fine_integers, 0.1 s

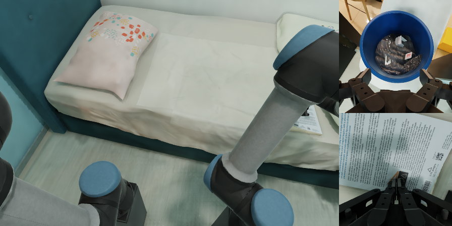R 531 -466 34, 0 -1 -100, -97 -25 0, 1. L -266 897 442, -16 39 -91, 92 38 0, 85. Camera -194 1 864, 59 11 -80, 19 -98 0
53098,-46582,3405,24822,-19138,184,112,-26604,89704,44196,-15313,-22955,-3374,8481

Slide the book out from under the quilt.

52801,-45543,3006,24882,-19124,-18,0,-26582,89713,44199,-15319,-22956,-3394,8498
